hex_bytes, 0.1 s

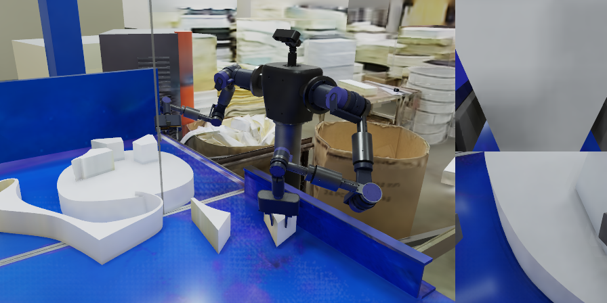R -343 736 2235, 15 55 -82, -98 -3 -20, 90. L 211 840 1441, 10 93 37, 97 0 -26, 48. Camera 931, 0 34 94, 100 0 0

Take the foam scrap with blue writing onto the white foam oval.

91C79F8ED87C79B7A70218657AF769800800800F85
